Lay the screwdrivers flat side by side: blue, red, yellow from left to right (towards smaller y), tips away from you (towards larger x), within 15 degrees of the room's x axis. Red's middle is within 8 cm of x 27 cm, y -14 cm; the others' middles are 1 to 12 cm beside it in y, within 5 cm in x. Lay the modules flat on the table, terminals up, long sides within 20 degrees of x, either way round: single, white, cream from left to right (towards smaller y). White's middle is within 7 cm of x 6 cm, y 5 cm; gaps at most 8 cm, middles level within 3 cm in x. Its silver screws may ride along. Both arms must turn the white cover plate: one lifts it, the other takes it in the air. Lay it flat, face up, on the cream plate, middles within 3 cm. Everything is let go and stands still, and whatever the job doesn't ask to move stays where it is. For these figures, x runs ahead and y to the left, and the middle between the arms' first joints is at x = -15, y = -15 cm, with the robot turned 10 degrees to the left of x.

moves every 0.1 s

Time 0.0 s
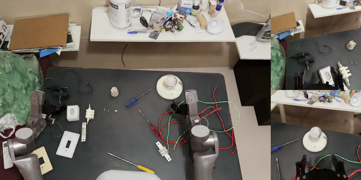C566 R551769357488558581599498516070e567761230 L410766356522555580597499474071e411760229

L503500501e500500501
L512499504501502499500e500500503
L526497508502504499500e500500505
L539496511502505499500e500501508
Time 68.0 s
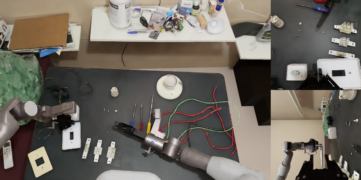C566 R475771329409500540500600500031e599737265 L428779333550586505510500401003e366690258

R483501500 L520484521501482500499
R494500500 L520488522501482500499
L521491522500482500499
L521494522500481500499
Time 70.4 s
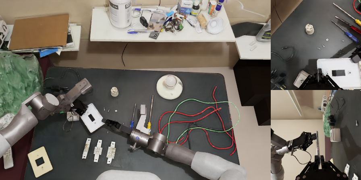C566 R460772334408500540500600499007e587744271 L443772351541586530559500419003e370691267

R500499501500500500494
R500499501500500500494
R501500500500501500494
R501500500
hold
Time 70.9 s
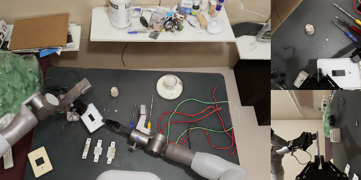C566 R460772334409501540500600499007e587744270 L443772351541586530559500419003e370691267

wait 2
L500500500500500500514
L500500500500500500512
L500500500500500500509
hold
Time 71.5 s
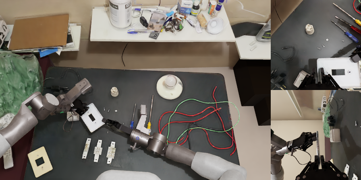C566 R460772334409501541501600499007e587744270 L443772351541586530559500419014e370691267

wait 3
L498486501
L496472502
L493464506
L491464507
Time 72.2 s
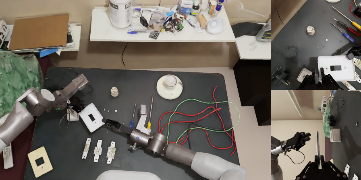C566 R460772334409501541500600499007e587744270 L441762351541587529558499419014e369688266

L489465508
L488465509
R500500500521499491494 L497478504501503500529
R500500500541499481494 L506491499501506500529
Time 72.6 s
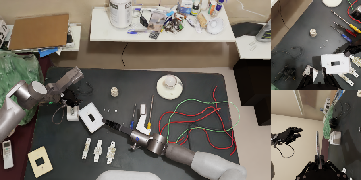C566 R460771334409500541509597522007e587743271 L438752352542586528556500417032e369685264

R499501500546500478494 L511499495501508500518
R500502500546500478494 L511500494500509500500
R500502500546500477494 L512501493500509500500
R500502501546500477494 L511501495500508500500
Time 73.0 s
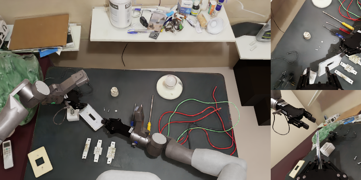C566 R460771334409500541535552578007e587739276 L443752350545586523545500411043e370684266

R501501501546500478494 L511502494500508500500
R501502501546500478494 L511503495500509500500
R500501500546500478494 L510505495500509500500
R500500501546500478494 L508507496500508500500
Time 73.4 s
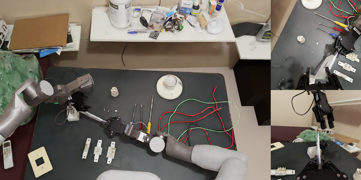C566 R460772334409500540540486591007e587736281 L447753348547586518534501406043e371684268

R500501501546500478494 L507509496500508500500
R500500502547500478494 L506512496500508500500
R500500502547500478494 L504513497499509500500
R500500502546501479494 L502513497499509500500
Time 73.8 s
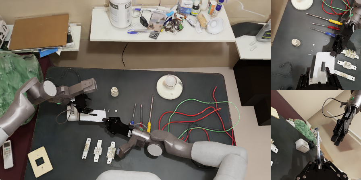C566 R460772334409500540521415548007e586732285 L450758346550586511520501402043e372684271

R500500501544501480494 L501513499500508500500
R500499500538500482494e497485514 L500512499500506500500
R500498500528499487494e497486513 L500509499499505501500
R499498500513499494494 L500508500
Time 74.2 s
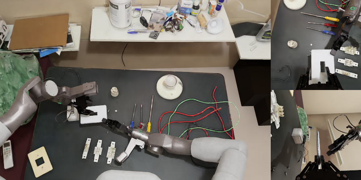C566 R460772334408500540501400502007e585728289 L450762346550586506512500401043e374685274

R500499500503500499494 L500507501
L499508500
L499508500500501500500
L500506499
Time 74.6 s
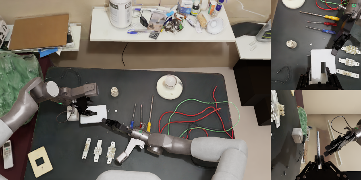C566 R460772334408500540500400501007e585728289 L450764346550586506511500401043e374686275

L500503499
L500501500
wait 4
L502505503
L503509505500501500500
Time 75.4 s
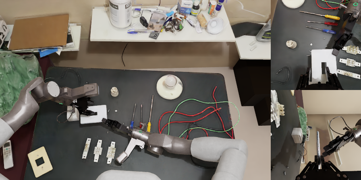C566 R460772334409500540501400500007e585728289 L451766347550586506510501401043e375686275

L502508503
L500507501
L500507500
L500508500
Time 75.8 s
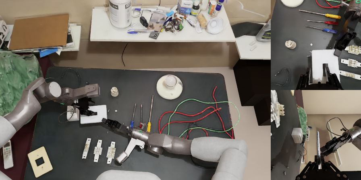C566 R460772334409500540501400500007e585728289 L451769347550586505510500400043e376687277

L500507500
L500506500
L500507500
L500505500
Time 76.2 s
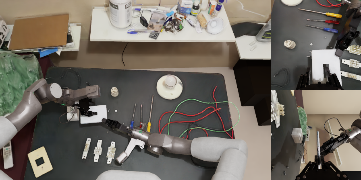C566 R460772334409500540501400500007e585728289 L451771347550586505510500400043e376688277

L500502500
hold
L500500500500500500460
L500500500500500500460
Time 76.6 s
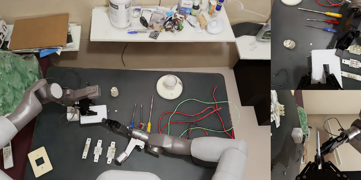C566 R460772334409500540501400500007e585728289 L451772347550587505510500400032e376688277

L500500500500500500470
L500500500500500500470
L500500500500500500470
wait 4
R500500500500500500524
R500500500500500500524
R500500500500500500518
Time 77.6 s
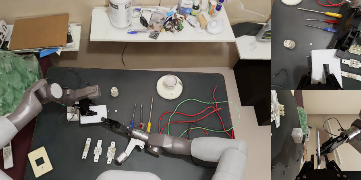C566 R460771334409500540501400500028e585728289 L451772347550587505510500400032e376688277

hold
hold
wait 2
R512500494
R525500489
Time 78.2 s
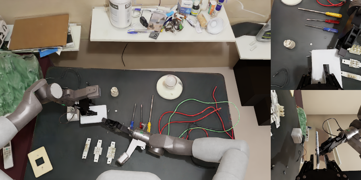C566 R463771333408499540501400500029e588727288 L451772347550587505510500400032e376688277

R534502490 L489502490500505500490
R535500493 L478505481500509500490
R535498497 L471506477500511500490
R535497501 L472505477500514499490
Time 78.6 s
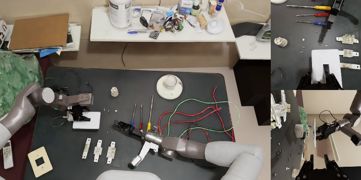C566 R477770331408499540501400500029e597722283 L443774339550586498494501400032e373688272

R535497503 L473505477500514500490
R535497504 L472506478500514500490
R536497504 L472505478500514500490
R536496504 L471506478500514500490
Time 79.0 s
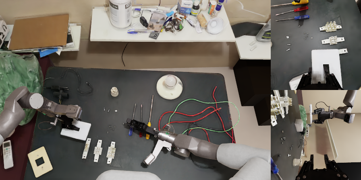C566 R490769332408499540501400500029e605717278 L432776329549586487472501404032e370689267

R535496504 L472506478500514500490
R535496505e513484490 L472506478500514500490
R535497505e512484490 L472506477499514500490
R536497505 L472506477499514500490e498494494
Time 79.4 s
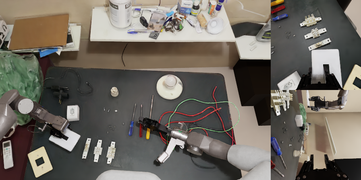C566 R504766333408499540501400500029e610711273 L422779319545586476451501413032e368689263

R536497505 L472506477500514501490e498493494
R536497505 L470506478500514501490
R536497505 L472505478500514500490
R536497505 L472506478500514500490
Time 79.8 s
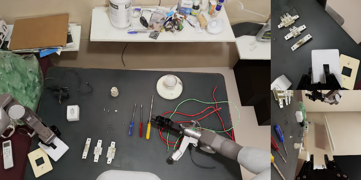C566 R518765335408499540501400500029e614707268 L410781309538586467433501425032e367688261

R536497505 L473508477500515500490
R535497505 L473509477500514500490
R522499503 L484505486500508500490e499495498
R519499503 L486506489499506501490e500495500
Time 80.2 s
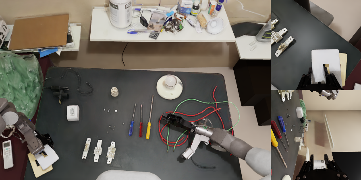C566 R528763337409499541501400500029e616705265 L402784302533586461423501437032e366688259

R520498501 L484506488500509501490
R523499503 L485507487500509500490
R515500502 L491505491500505500490
R507501501 L494507495500503500490
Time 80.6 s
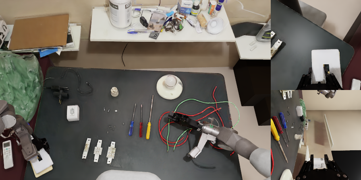C566 R535763338409499540501400500029e617704263 L397786297527587458416501446032e366688258

L496508496500503500490
L496508496499503500490
L498507498
L497507498500502500490
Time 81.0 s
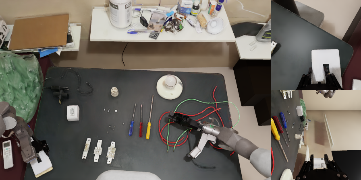C566 R535763338409499540501400500029e617703263 L395790296526586456414500450032e366689259

L497506498
L498506498500502500490
L498506498
L499503499
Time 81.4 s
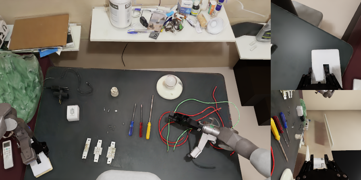C566 R535763338409499540501400500029e617703263 L394792295525586456412500452032e367690260

hold
hold
hold
L500506501
L500512501
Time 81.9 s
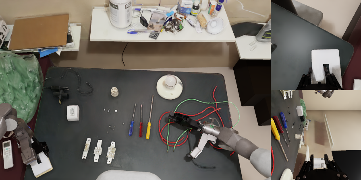C566 R535763338409499540501400500029e617703263 L394793295525586456413501452032e367690260

L500514499
L500514499
L500511499
L500509499
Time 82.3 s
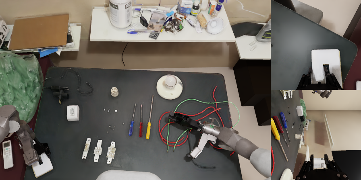C566 R535763338409499540501400500029e617703263 L394799295525586456413500452032e368692263

L500505500
hold
L500500500500501500514
L500500500500501500509
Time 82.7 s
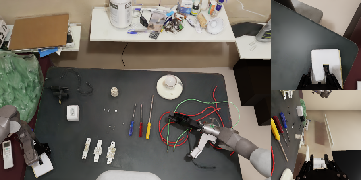C566 R535763338409499540501400500029e617703263 L394799295524586456412500452036e368693263

L501500501500500500506
hold
hold
hold
L500490500
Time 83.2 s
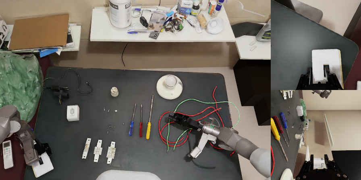C566 R535763338409499540501400500029e617703263 L394799295524586456412500452040e368692263

L500480500
L500465501
L500455501
L500471503
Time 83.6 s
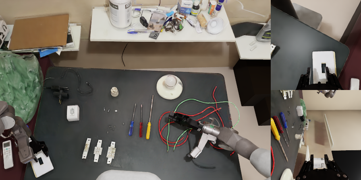C566 R535763338409499540501400500029e617703263 L394786295524586455412500452040e366688258

L500491503
hold
hold
hold
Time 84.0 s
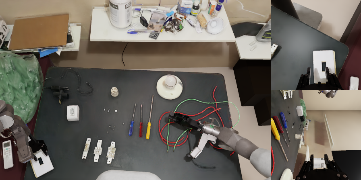C566 R535763338409499540501400500029e617703263 L394784295524586456412500452040e366687257

hold
hold
hold
hold
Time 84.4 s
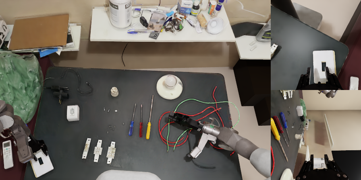C566 R535763338409499540501400500029e617703263 L394784295524586456412500452040e366687257

hold
hold
hold
hold
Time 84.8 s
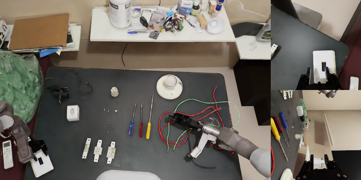C566 R535763338409499540501400500029e617703263 L394784295524586456412500452040e366687257

hold
hold
hold
hold
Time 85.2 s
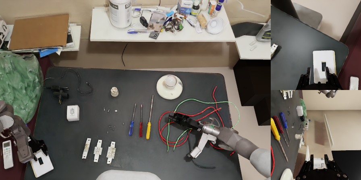C566 R535763338409499540501400500029e617703263 L394784295524586456412500452040e366687257

done
